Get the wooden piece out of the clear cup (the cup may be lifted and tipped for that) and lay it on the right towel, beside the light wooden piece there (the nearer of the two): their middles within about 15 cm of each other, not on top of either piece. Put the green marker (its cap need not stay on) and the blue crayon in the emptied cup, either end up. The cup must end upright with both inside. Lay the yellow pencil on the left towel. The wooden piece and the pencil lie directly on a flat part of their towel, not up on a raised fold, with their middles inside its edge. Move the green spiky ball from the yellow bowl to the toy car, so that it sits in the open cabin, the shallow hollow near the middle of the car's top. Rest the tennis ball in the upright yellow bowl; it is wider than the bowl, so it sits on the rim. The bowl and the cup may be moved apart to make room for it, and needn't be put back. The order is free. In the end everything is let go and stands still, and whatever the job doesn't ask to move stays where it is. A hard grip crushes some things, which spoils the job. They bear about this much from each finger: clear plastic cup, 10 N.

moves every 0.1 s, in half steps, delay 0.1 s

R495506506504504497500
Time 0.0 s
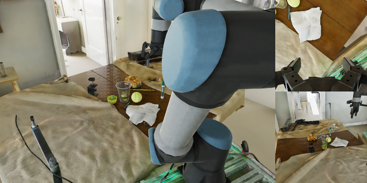C529 R523583448499600500597501476085

R487510514505506494500
R469526532513514486500
R456538545519520480500
R436558567528530469500
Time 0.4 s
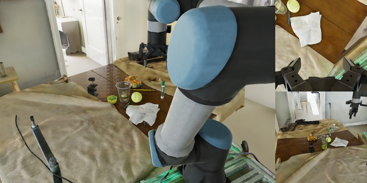C529 R519585452505600506596497471085

R424568579534536463500
R413580589538542458500
R411582592541544457500
R407582595541544456500
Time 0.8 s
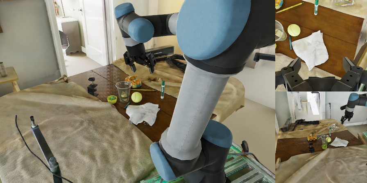C529 R505597467530592523584485447085

R406580597541544456500
R406578597541544456500
R407578595541544456500
R406578594541544456500
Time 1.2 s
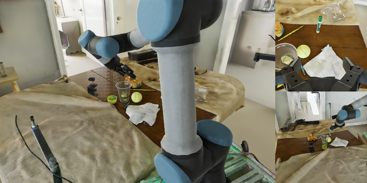C529 R487613487566568532557483419085

R406578594541544456500
R411578588540542459500
R418576582537538460500
R441586558526528473500
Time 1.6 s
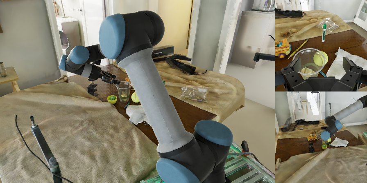C529 R470626504588540525529494405085

R459594538518518482500
R482580514508508493500
R490558506503504495500
R499528497
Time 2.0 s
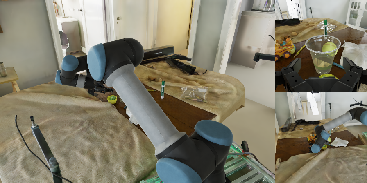C529 R465640509593531520521501402085

R499514497
R501504498
R501504498
R501504498
R501504498
R501504498
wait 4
R512502499
R521504502
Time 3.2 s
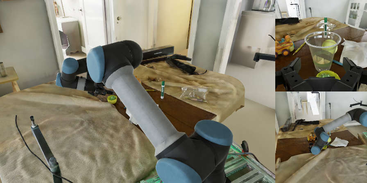C529 R465641508593531520521500402085

R550510506
R570516512
R577518515
R566516516
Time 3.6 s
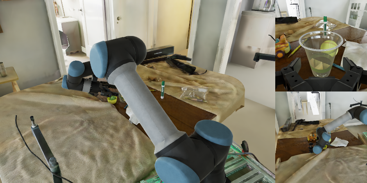C529 R476646509593530520521499402085

R547510514
R535506510
R517498506
R509492504
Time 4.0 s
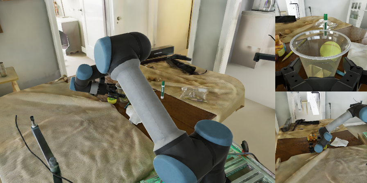C529 R483649511593530520521499402085

R503490504
R503490504
R503490504
R503490504
R501494503
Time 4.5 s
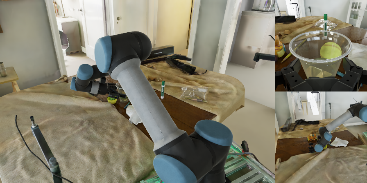C529 R483648511593531520521500402085

hold
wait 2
R500498500500500500494
R500498500500500500494
R500498500500500500495
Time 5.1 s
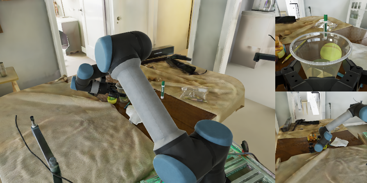C529 R483647511593531520521500402079

hold
R500492500
R500484500
R499476502
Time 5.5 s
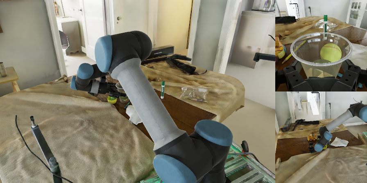C529 R483646511593531520521499402079

R499472502
R499460502
R500450500
R501426503
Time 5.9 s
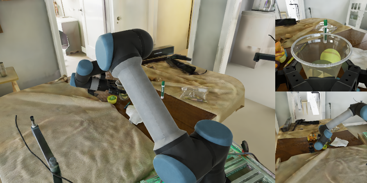C529 R483640511593531520521499402079

R502410505
R515412519497504501500
R529428532494506499500
R557456556487512498500
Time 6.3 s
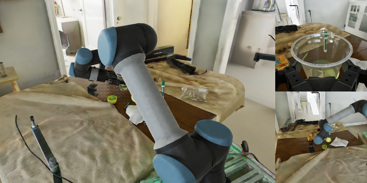C529 R485625514594531517519498402079

R573474573484516497500
R592490589479522497500
R597496594478522496500
R607502592470520497500
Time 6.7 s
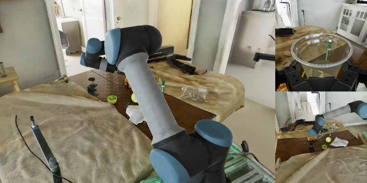C529 R501621529595530503507486401079

R612506585466518497500
R621516563451512501500
R625522545441508503500
R627532517426502506500
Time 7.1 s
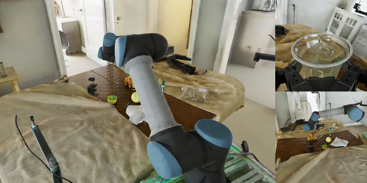C529 R522621541595528486499459409079

R625536503420498508500
R622540490417494511500
R621534489419494512500
R602534487425492513500
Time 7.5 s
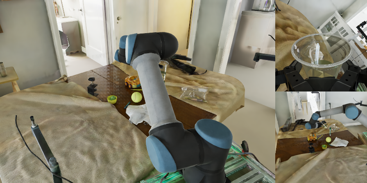C529 R542626541594525476503424435079

R583536485429492513500
R551544478435490515500
R532550475437488516500
R514552476440486518500
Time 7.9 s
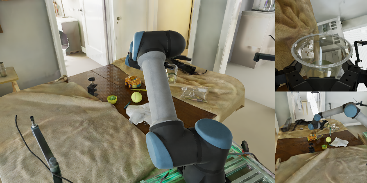C529 R557634538593521471515403479079

R512546479443486517500
R506532487451490514500
R505524494459492511500
R501516503463492511500
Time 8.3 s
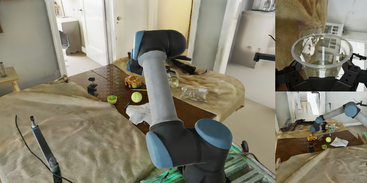C529 R558640535594521471525404512079

R500516504463492511500
R500514504471494508500
R500512504480496506500
R499510502490498502500
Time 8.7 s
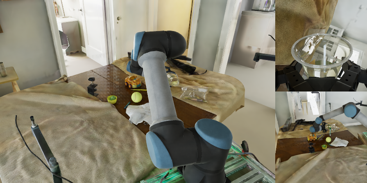C529 R558641536594521472529409529079

R500510500
R501510498
R500510500
R498508499
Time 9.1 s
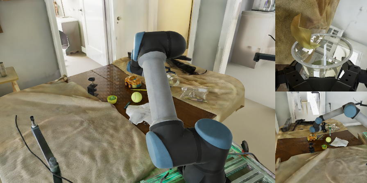C529 R558641536594521472529410531079

R498508499
R498506499
R498504499
hold
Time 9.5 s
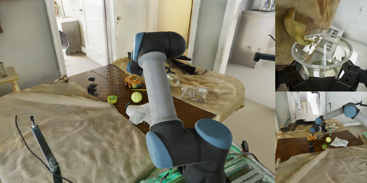C529 R558642536594520471529410532079

hold
hold
R500496491
R502492481
R503484470
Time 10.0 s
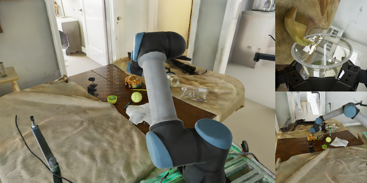C529 R558642535594520471529410532079

R501476465504500500500
R500468478520504496500
R497464492533506492500
R493458510549510486500
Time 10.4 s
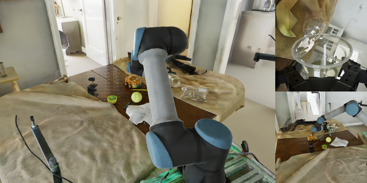C529 R559638531594521471528407523079

R491452514555512482500
R491448518562514481500
R491448518562514481500
R493442514549510486500
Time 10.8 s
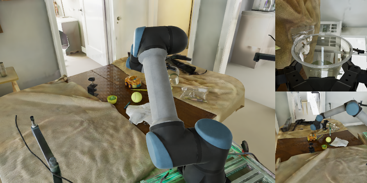C529 R557631533594520471517402486079

R495430511534508490500
R496428500520504496500
R495428493517502497500
R493454474524504496500
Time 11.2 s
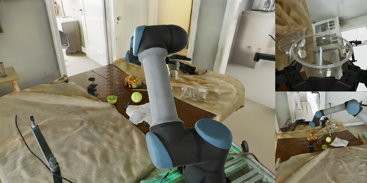C529 R556621534594520471512405471079

R490478462534506494500
R485500439551510491500
R481504429561512489500
R478508416571516487500
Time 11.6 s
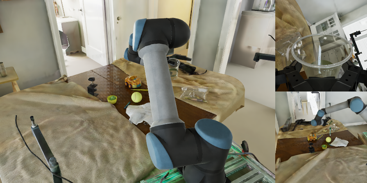C529 R554619524593524472504417444079

R478512412575516487500
R477512409578516486500
R477512409579516485500
R478510412576516486500
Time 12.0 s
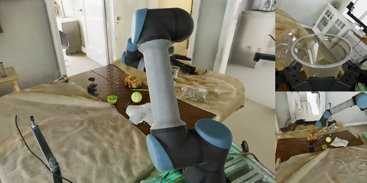C529 R550622508593528475491452413079

R479512414573514487500
R482512427561512489500
R485512439551510491500
R490532462533506496500
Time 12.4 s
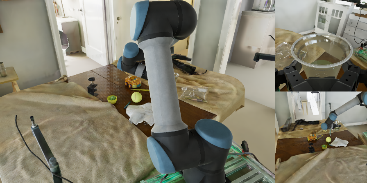C529 R547625495593530479481490402079

R494552475521504497500
R498578490507502499500
R498588495
R499578497
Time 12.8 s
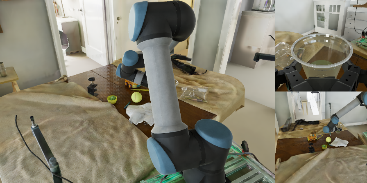C529 R546637492593531480479500402079

R499558497
R501536498
R501526498
R501512498
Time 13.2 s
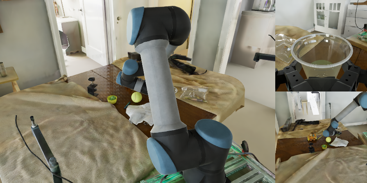C529 R546645492593531480479500402079

R501506498
hold
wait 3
R490496502500500500506
R479490503500500500506
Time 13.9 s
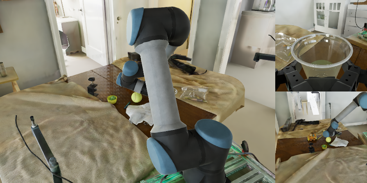C529 R546646492593531480479499402080

R451480510502500501505
R432472516
R426474533503498512500
R436480545504496524500
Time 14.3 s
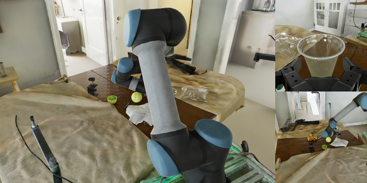C529 R535642494593532480479500402085

R445490567505494545500
R447490581508494557500
R444490602509492573500
R440488611512492581500
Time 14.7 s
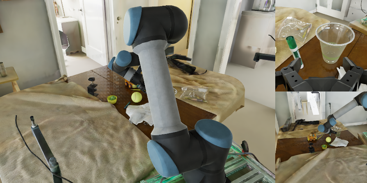C529 R526642508577562485483497401085

R436486618512490586500
R436484618513490584500
R442482612512492577500
R446482603512492572500
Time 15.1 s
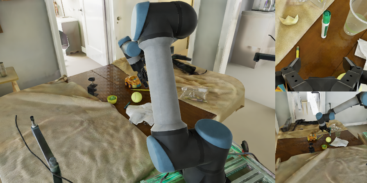C529 R514641528536593494491497400085

R457484584510494558500
R464488569508494548500
R479492548505498531500
R486494533503498521500
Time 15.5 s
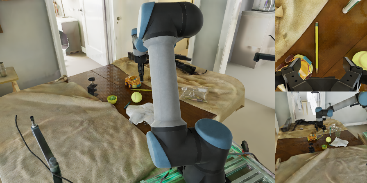C529 R506639541504600499495499400085

R497496516502500510500
R500496509
R503496504
R503496504
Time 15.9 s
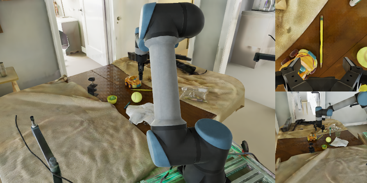C529 R506639543500600499496499400085

R503496504
R501498503
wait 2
R509506500500500500460
R518516500500500500460
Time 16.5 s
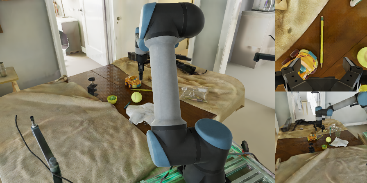C529 R506639543500600500495500400083

R537542498500502500460
R551564496500502500460
R543584494500502500470
R525590494498500499479
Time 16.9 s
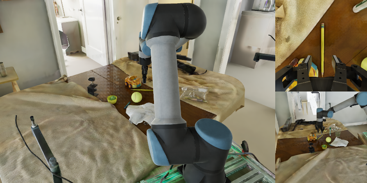C529 R514648543500600500494500400028

R506576496498500499494
R502558496
R500532496
R501524494
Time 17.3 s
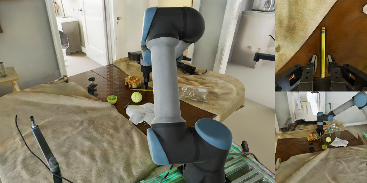C529 R514658543500600500494500400022

R501512494
R500510496
R500508496
R502508496
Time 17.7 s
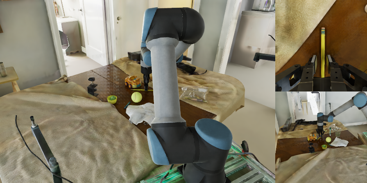C529 R514659543500600500494500400022

R502506496
R500506496
R499504497
hold
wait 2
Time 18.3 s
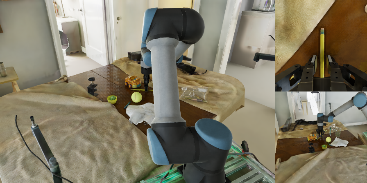C529 R514660542500600500494500400022

hold
R500500500500500500478
R500500500500500500478
R500500500500500500479
R500500500500500500494
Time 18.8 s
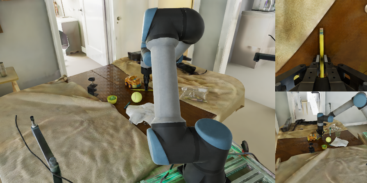C529 R514660542500600500494500400007

R499488493500500500493
R499478484500500500493
R496452480
R493434483
R472436466502496501493
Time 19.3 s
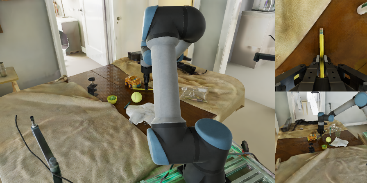C529 R514654539500600499494499400007

R452448448502494501493
R424454419502490501493
R408450405502490501493
R397448392502488501493
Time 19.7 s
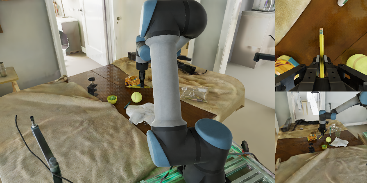C529 R505647529500600499499499400007

R397448392502486501493
R397448390503486499493
R398450389500486500493
R398450389500488500493
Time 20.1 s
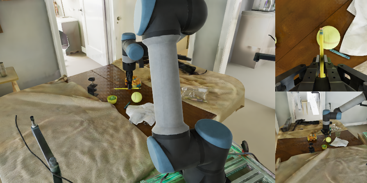C529 R486639509500600500507500400007

R398450389500488500493
R398450389502488501493
R398450389502486501493
R406462397502488501493
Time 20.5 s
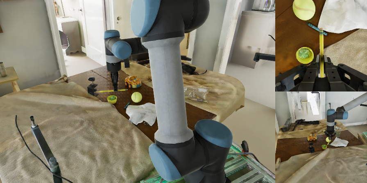C529 R465630486500600499516499401007

R412476402502488501493
R436522429502492501493
R456560450500494500493
R479606479
